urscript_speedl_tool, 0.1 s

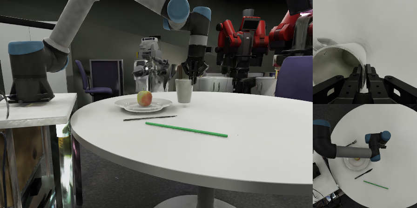R 165 57 869, -9 99 7, 82 11 -57, 6. Camera 180, 0 19 98, 100 0 0

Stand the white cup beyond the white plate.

speedl(in_tool([0.000, 0.001, 0.031, 0.00, -0.02, -0.25]), a=5)
rq_move(254)
